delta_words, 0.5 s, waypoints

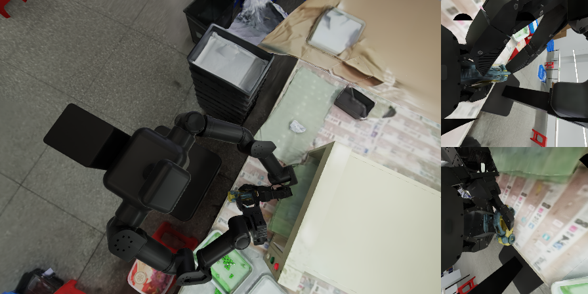R 135 1141 -49, -9 85 53, -99 -2 -14, 58. L 116 1217 -42, -80 58 -11, -13 0 99, 59. Camera 1249, 0 98 19, 100 0 0

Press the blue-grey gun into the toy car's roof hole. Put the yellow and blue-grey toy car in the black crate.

R left 1 down 5 near 1 tipaway 0 close 19 L right 0 close 24
